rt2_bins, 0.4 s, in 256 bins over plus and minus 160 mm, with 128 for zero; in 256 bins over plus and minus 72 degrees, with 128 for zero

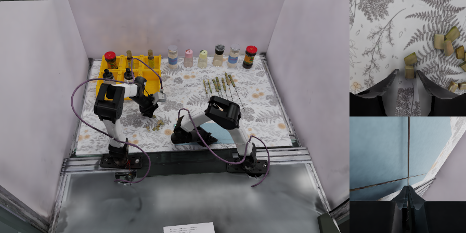R 136 -151 21, 48 -61 -63, 51 -39 77, 1. L 281 185 26, 13 -53 -84, -97 -24 0, 26. Camera -593 17 1155, 61 3 -79, 4 -100 0

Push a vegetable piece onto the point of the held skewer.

0 128 127 127 124 121 124 255 128 129 128 128 128 128 180
